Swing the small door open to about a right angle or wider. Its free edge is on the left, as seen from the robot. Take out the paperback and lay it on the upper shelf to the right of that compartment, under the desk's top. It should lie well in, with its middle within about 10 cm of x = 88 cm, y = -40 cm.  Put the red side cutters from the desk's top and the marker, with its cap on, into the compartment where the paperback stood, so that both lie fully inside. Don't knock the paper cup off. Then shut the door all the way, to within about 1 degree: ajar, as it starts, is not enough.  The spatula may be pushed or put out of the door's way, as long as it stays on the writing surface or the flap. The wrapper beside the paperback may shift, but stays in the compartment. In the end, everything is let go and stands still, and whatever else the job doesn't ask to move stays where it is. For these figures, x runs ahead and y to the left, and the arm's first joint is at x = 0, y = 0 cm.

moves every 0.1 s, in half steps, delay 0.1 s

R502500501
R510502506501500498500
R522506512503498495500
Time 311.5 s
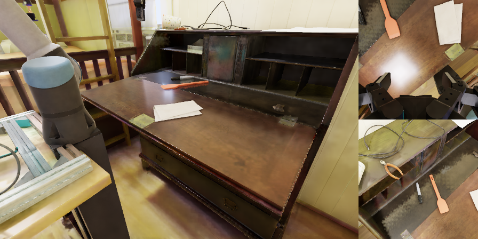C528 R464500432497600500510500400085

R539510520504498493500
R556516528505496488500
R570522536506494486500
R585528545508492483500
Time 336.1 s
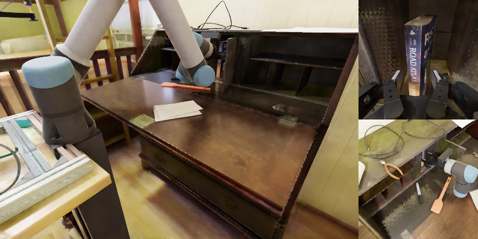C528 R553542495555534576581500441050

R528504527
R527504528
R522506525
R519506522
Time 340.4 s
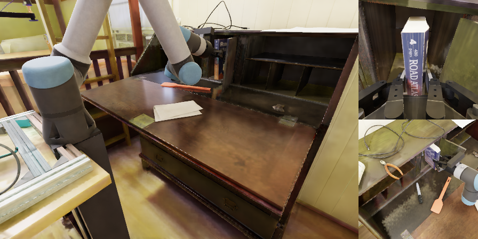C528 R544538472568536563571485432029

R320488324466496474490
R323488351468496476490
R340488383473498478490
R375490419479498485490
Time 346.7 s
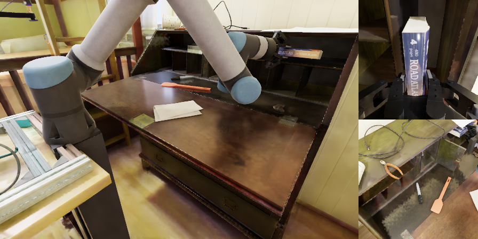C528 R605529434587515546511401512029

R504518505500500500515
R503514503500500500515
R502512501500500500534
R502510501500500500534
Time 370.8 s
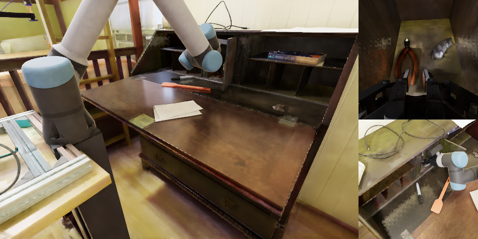C528 R553561492545571554573507431022

R442488433494522493500
R467492464497512497500
R483496484499506498500
R490498494
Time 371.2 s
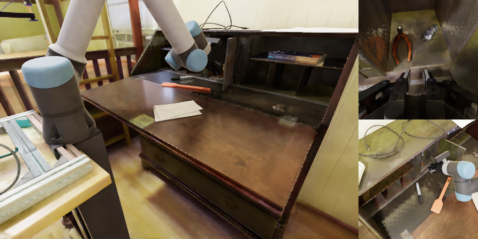C528 R547559483551571548566503425022

R496498499
hold
hold
R490502509498502501500
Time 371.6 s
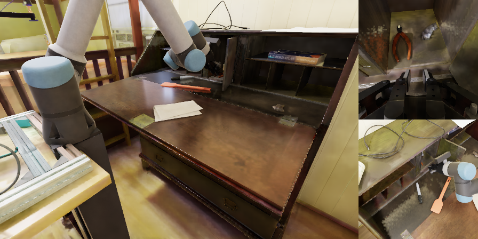C528 R546559483552571548566503425022

R459510524497510503500
R416518542493520506500
R367522558492532508500
R321522567491542507500
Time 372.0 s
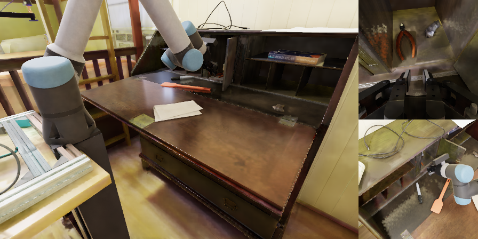C528 R540561486553573544562503421022

R290516566492548502500
R276508553495552497500
R282498537500550492500
R307490521503544487500
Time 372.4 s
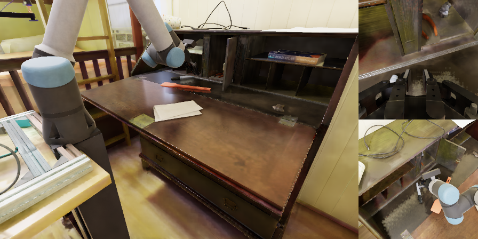C528 R515563494560574530544501410022

R351486511503534489500
R402488505502522491500
R442492502502512493500
R471496500501506498500
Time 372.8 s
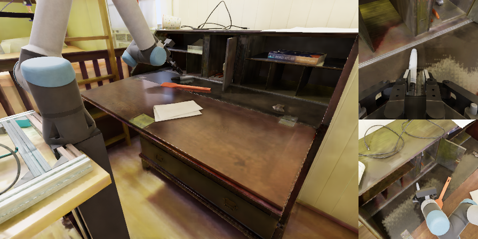C528 R499561496566571523533500405022

R487500499
R496500499
hold
hold
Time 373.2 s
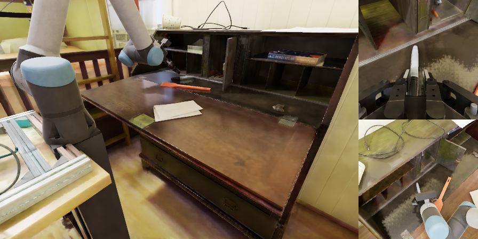C528 R496561496567571522531500405022

hold
R505512505498498501512
R511520509498498501512
R511520509498498501512
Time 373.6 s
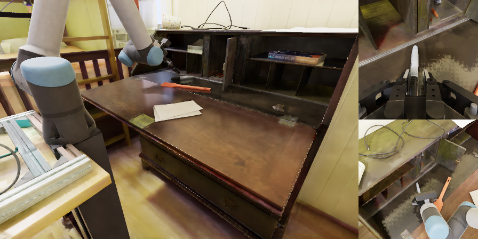C528 R496561496567571522531500405022

R520526513500498500516
R525528514500498500507
R529530513
R530530512
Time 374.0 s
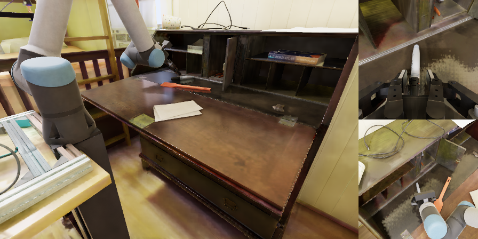C528 R498564497567571522532500405037

R528528511
R526524509
R521520509
R519516507
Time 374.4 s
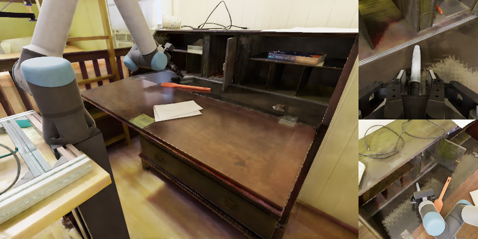C528 R501567498567571523532500405038

R514512504
R511508503
R509506502
R507504502
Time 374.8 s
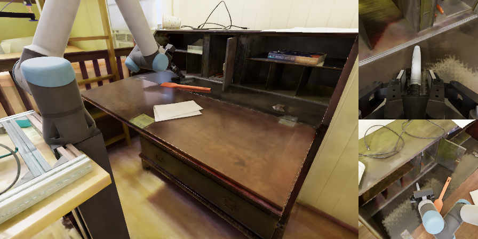C528 R502568498567571523532500405038

R507504502500500500462
R505502503500500500462
R504502501500500500462
hold
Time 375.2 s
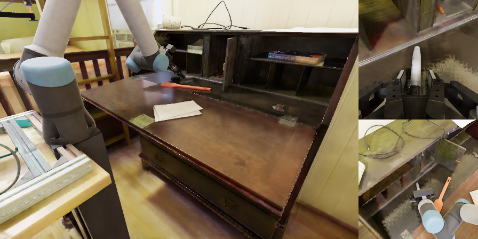C528 R502568499567571523532500405032

R500500500500500500474
R498500501500500500484
R495488497500500500484
R495476495500500500484
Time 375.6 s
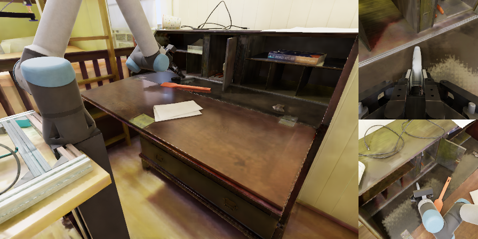C528 R503568499567571523532500405016

R492466492
R491456490
R488452489
R489460491
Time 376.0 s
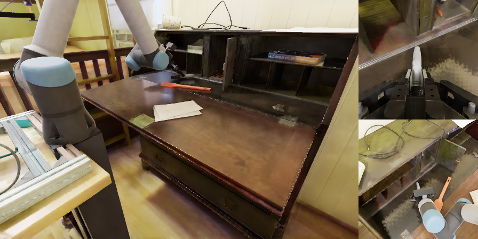C528 R502565498567571523532500405016

R492470492
R494482493
R495488495
R495494497
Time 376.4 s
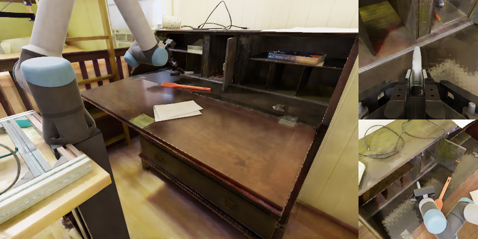C528 R502561498567571523532500405016

R495496497
R498498499
hold
hold
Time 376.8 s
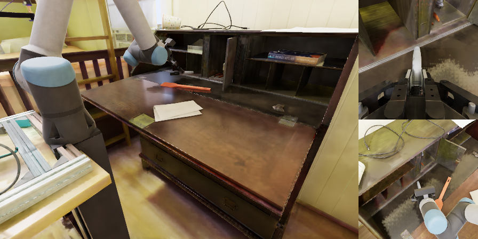C528 R501561497567571523532500405016

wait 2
R509502495501498502490
R536502481505496503490
R574502460510494507490
R614498434515490508490
R645490411521486509490
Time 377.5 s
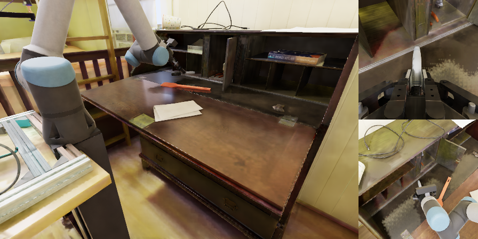C528 R506561494565572525534503406016

R661480392524484506490
R659470380525482501490
R642466383524484497490
R610468403520486496490
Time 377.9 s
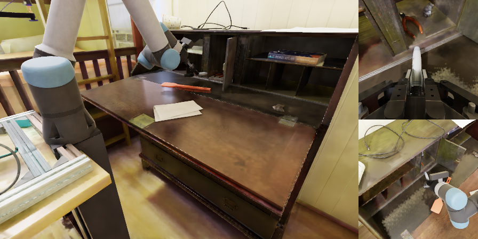C528 R525559482561571537540513409016

R572476432513490496490
R542484459509494495490
R523490477505498496490
R513494488
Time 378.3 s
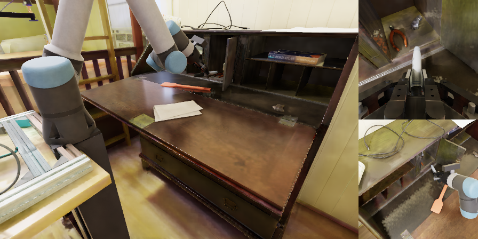C528 R533557474560568543543517412016

R507496494
R505498496
R503498497
hold
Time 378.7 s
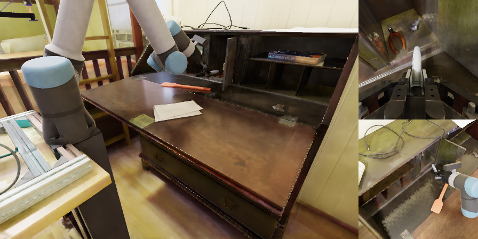C528 R534556474561567543543518412016

hold
hold
R510502507498498501490
R539506528491492498490
R578512557484484494490
